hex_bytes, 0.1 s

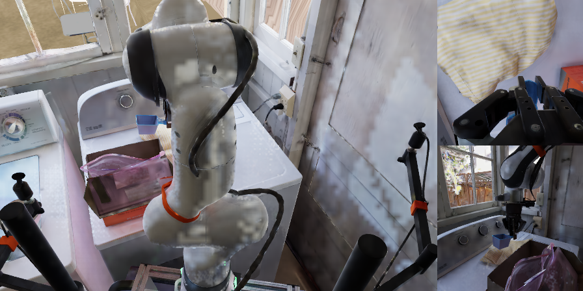R -174 724 886, -8 99 -10, 29 -7 -95, 20. Camera 892, 0 68 73, 100 0 0

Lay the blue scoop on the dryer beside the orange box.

88C8758137F97FC7E0FFF
